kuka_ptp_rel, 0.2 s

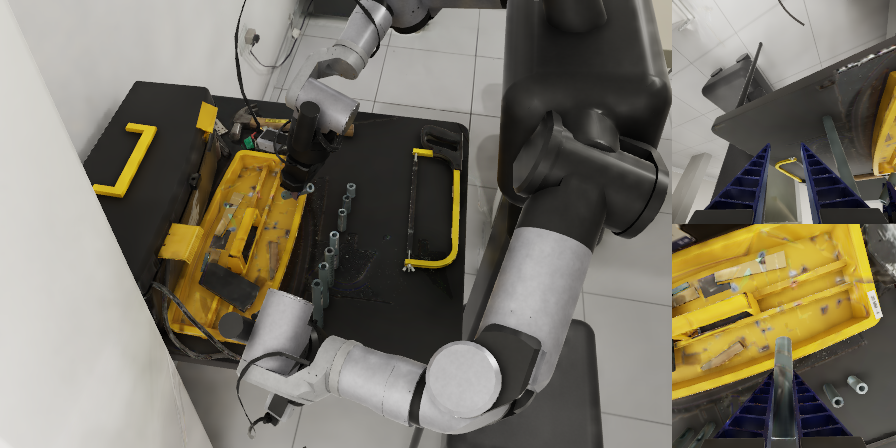R joints -81 -32 85 -81 -63 69 4, 430 -73 108, 28 -9 -96, -31 -95 0, 20. L joints -23 65 -26 -87 91 82 13, 284 301 121, -16 -36 -92, 91 -42 1, 37. Camera 190 763 1080, 11 -62 -78, -98 -19 1

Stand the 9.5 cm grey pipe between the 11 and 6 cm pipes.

R: PTP_REL {A1 1.44, A2 1.25, A3 -4.33, A4 3.85, A5 -5.46, A6 2.86, A7 -0.66}
R: GRIP(4.6)
L: GRIP(38.1)
